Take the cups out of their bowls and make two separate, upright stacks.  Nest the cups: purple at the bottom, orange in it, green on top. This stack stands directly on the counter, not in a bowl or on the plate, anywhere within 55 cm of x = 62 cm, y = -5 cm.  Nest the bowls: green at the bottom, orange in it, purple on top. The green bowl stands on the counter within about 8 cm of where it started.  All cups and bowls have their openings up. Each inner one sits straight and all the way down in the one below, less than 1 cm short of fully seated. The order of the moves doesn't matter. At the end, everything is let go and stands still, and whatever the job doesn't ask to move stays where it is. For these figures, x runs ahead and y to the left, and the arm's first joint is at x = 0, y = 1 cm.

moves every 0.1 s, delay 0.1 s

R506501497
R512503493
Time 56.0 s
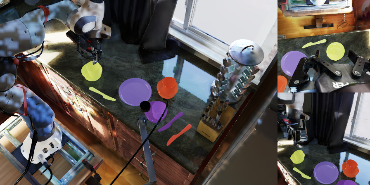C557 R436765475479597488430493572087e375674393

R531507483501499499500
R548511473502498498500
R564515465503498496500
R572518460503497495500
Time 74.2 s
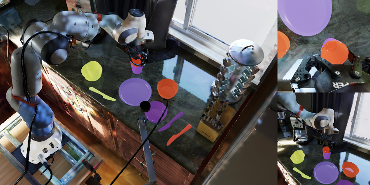C557 R497799501500600499423501564079e412686432

R502504503502500501506
R500495502
R499486501
R483470498
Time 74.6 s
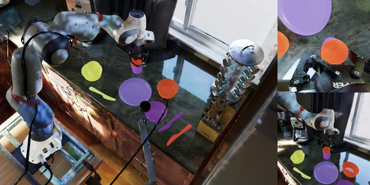C557 R498800501500600500424500565087e412686431

R467457495
R438456489
R415461482
R399473475
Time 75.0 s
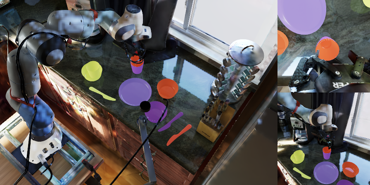C557 R491792504500600503423498564087e407682427

R393484470497501500500
R393491467497501499500
R397495467497501499500
R407499469498501498500
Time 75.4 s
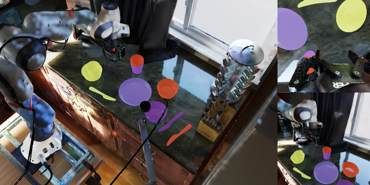C557 R461787500497600501423497564087e393675414

R417503471499501497500
R442509476500501496500
R463514481500501497500
R483511485500501497500
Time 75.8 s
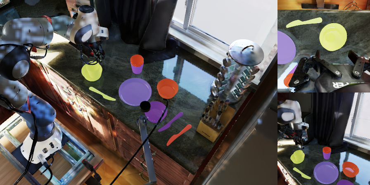C557 R438789495498600500423498563087e382673402

R493506490
R498501493
R499498495
R499497495
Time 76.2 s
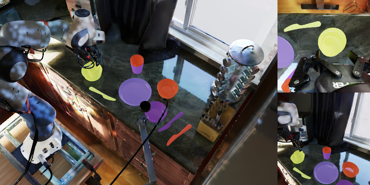C557 R435792493498600501423498563087e380673400

R499497495
R499498496
R499498497
R499499498
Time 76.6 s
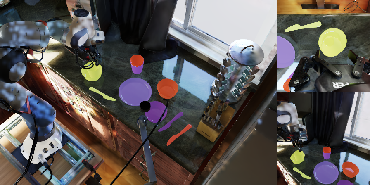C557 R435791492500600500423499564087e380673399

hold
hold
hold
hold
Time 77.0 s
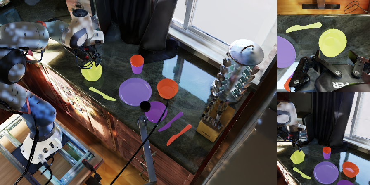C557 R435791492500600500423500564087e379674398

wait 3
R501507502
R501514502
R502527503
R502537503
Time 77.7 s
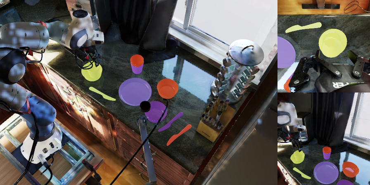C557 R435793492500600501423500564087e380674399

R502538502
R501534502
R502522502
R502512503
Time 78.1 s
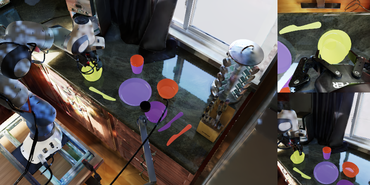C557 R435802491500600500423500564087e383674403

R502505503500500500460
R502502503500500500460
R502502502500500500460
R502502502500500500460
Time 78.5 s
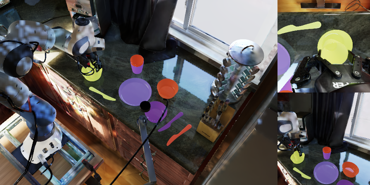C557 R435804492500600500423500564077e384674405

R502493502500500500460
R502485502500500500460
R502460502
R502437500
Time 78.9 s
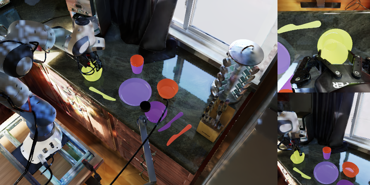C557 R435802493500600501423500564077e383674404

R513422499
R524417498
R547430499
R566446501
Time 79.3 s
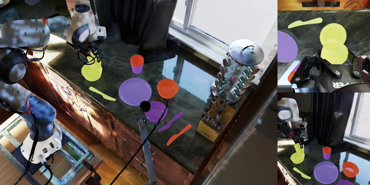C557 R440783495502600502424500565077e381673399

R581468504497498503490
R590484508496498503490
R594497512496498503490
R596503515495497504490
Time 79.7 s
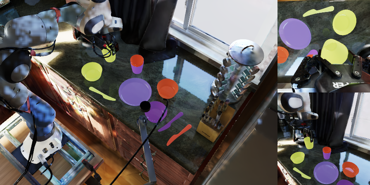C557 R464771495503600504425500566077e386674404

R590506517496497504490
R584506518497497504490
R559510517498497505490
R537512515499497505490
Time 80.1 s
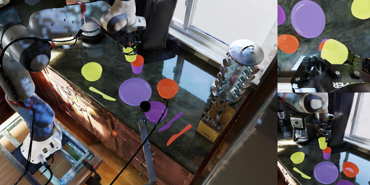C557 R491773497504600501425503566077e400678418

R516508512500497505490
R504502509500497505490
R498496506501497505490
R496493504501498505490
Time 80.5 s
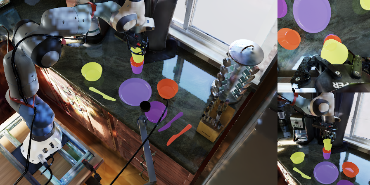C557 R499777500504600499425504566077e406681425

R494493503501498505490
R494494502501498505490
R496496502501498504490
R498498501
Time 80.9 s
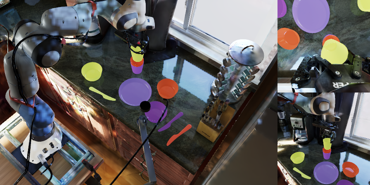C557 R498776500501600499424501565077e407682426

hold
hold
R500502501
hold
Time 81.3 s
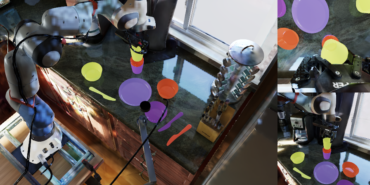C557 R498775501499600500423500564077e407682426

hold
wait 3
R500505500
R500511500
R500527500
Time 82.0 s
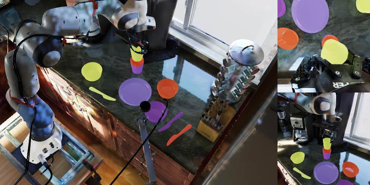C557 R498776501499600500423499564077e408682426

R500541500
R501548501
R501549501
R501540501
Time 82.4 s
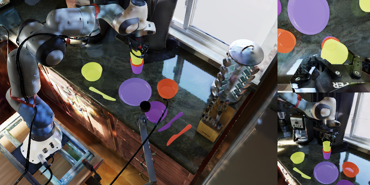C557 R497786501498600498423499564077e410684429

R501530501502500498490
R501517501502500498490
R500508501503500497490
R500503501503500497514
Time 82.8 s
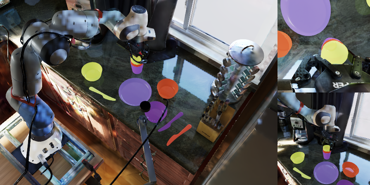C557 R498795501497600498424499564077e412686431

R499502500502500498511
R499502500502499498511
R499502499502499498506
R498494499
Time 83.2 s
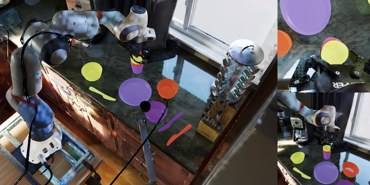C557 R498795501498600499423500564088e412686431

R497485498
R505476491
R512470484
R530476467501500502460
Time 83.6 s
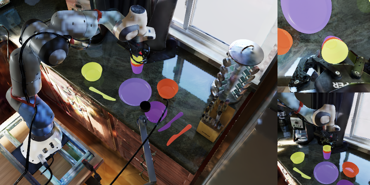C557 R499792501500600501423500564087e411685430

R544482453502500505460
R557490443503500507460
R564495439504500509460
R568500442504499510467
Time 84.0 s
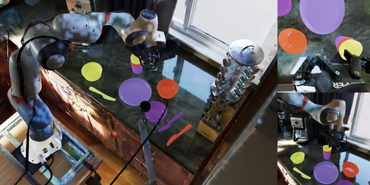C557 R512787487498600505424495564061e414685426

R569502446505499510476
R570506450504499510485
R570507452504498510494
R567513455504498509500
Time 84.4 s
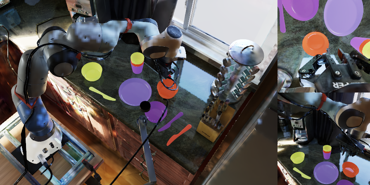C557 R531786467490599513425484564032e427692423

R565518458503498508500
R553528468502498507500
R542536478501498506500
R525537493500498505500
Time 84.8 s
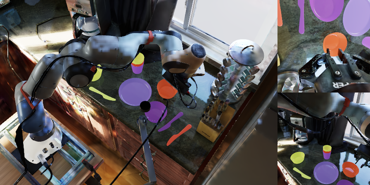C557 R548791453484597518426476563032e442704421

R513533503499498503500
R505520508498498502500
R502507508498498502500
R503500505
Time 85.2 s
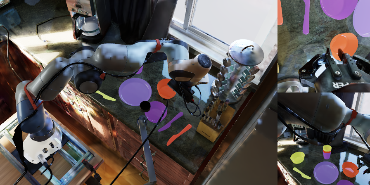C557 R552801451481596518427473562032e448713420

R503498503
R501499501
hold
hold
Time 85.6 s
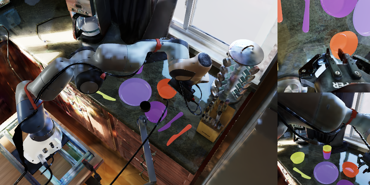C557 R553800452481596518426473562032e449714421

R501502499
R501501498
R501500498
R500500498
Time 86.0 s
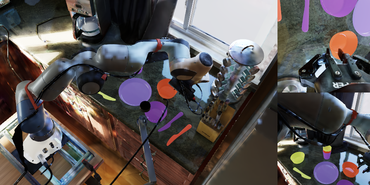C557 R553801453479596518426473561032e450716421

R499499498
hold
hold
hold
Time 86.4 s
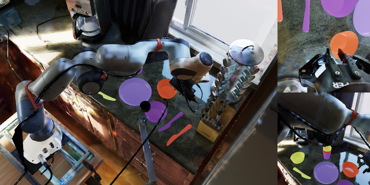C557 R553801452479596517426474562032e450716421

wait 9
R499505501
R500510503
R498520505
R498528507
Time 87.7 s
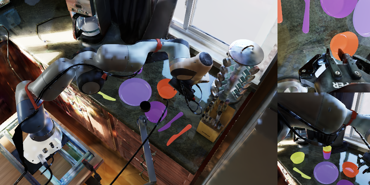C557 R552802452479596516426473562032e450716421

R500530507
R502529507
R504521506501500497500
R506514505502500497500
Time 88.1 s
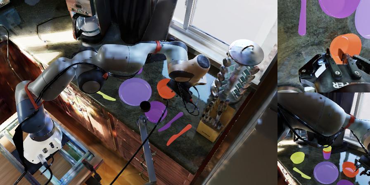C557 R550808453477596515427473562032e450716422

R507509504502500497467
R507506504502500497467
R507505504502500497470
R506505504502499498480
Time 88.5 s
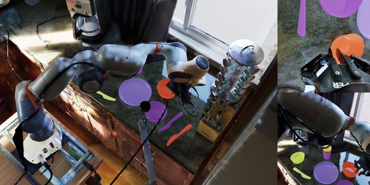C557 R550810453478596515427474563015e449716423

R505504504502499498489
R504503503
R502495503
R501487502
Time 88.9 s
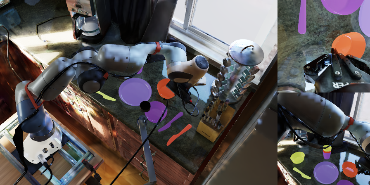C557 R551810454480597516426475563002e449716423

R491468502
R482449502
R458442504
R435443505
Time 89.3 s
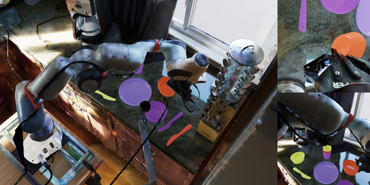C557 R551804455482597517425476562002e447712422

R411459506499500503498
R398475505498501503498
R392489505498501502498
R389495505
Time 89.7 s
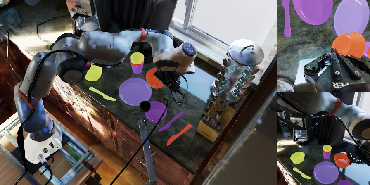C557 R532793460480596518425473560002e432695421

R390497507
R392495510
R395494513499503499498
R399493515499503499498
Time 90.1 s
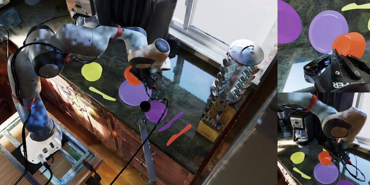C557 R502793465478596518425472560002e413682416

R402493518499503499498
R405493519498502498498
R408493522498502498498
R410493524499502498498
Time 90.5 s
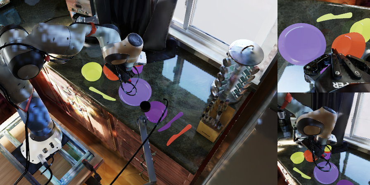C557 R473793473478596517425472560002e395675409

R419495523499503498498
R426497523500503498498
R448503516501504499498
R467507509501504500498
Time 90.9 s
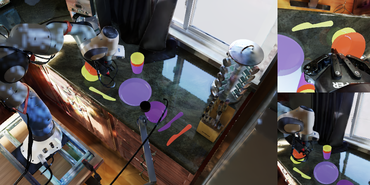C557 R449794482480597515424475560002e383673402

R485505503501504501498
R495501501501504501498
R499497503501503501498
R500495504501503501498
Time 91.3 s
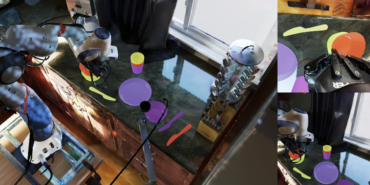C557 R443797482480597515424475560002e380673401

R500494504501503501498
R500494504501503501498
R500495503
R501495503
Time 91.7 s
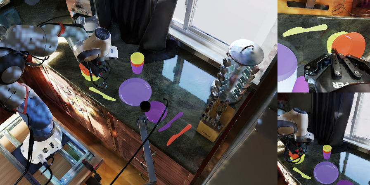C557 R443796483480597516425475561002e380673401

R500496502
R500498502
hold
hold
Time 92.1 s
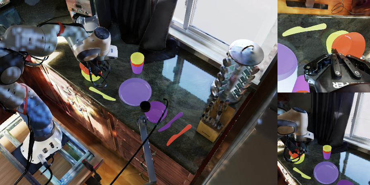C557 R443795483481597517426474562002e379673400

hold
hold
hold
hold
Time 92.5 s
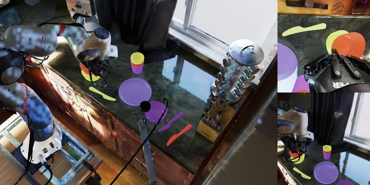C557 R443795483481597517426474562002e379673400

R500506500
R500512500
R501524500
R501534500
R503536500
R503534500
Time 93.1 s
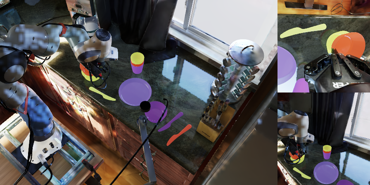C557 R442800483479596517427473563002e382673402

R503524499
R503515499501498498498
R503509499502498498530
R503505500502498497530
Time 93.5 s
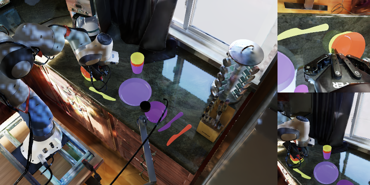C557 R442806483478596516428473564003e386674406

R503505499502498497528
R502505499502498497519
R502498497501498498510
R502490497
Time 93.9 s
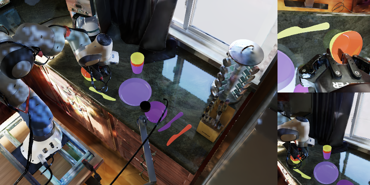C557 R443807484480596517427474563031e386674406

R512476488500498498500
R521465479499496497500
R537464461496491494500
R549467447494487491500
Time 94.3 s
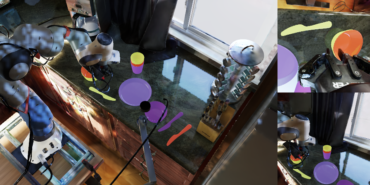C557 R447802482482597517424475561032e384674404

R557478438492484488500
R560487435491481486500
R560493435490479485500
R562495437490478483500
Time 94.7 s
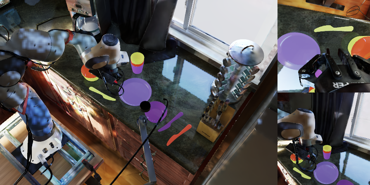C557 R464797465493599510413489549032e382673400

R564496439490478482500
R565497439490477481500
R565499439490479483500
R565502439491480484500
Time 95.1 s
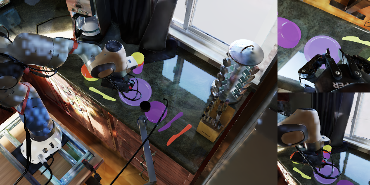C557 R483795447510599502405509529032e383674399

R560507444492484488500
R556511450493487490500
R543515466495492494500
R533517479496495497500
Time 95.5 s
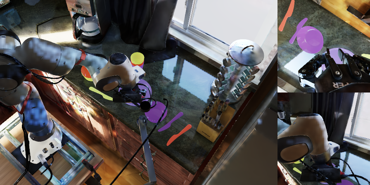C557 R499797431523597500404523513032e388674400

R522512490496497498500
R515507496497498499500
R511502497
R509498497
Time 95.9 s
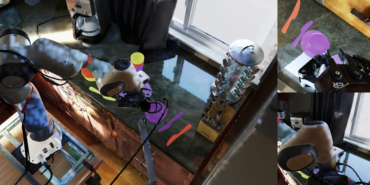C557 R504801428524597499404524510032e394675402

R508497497
R507497497
R506499497
R504500497
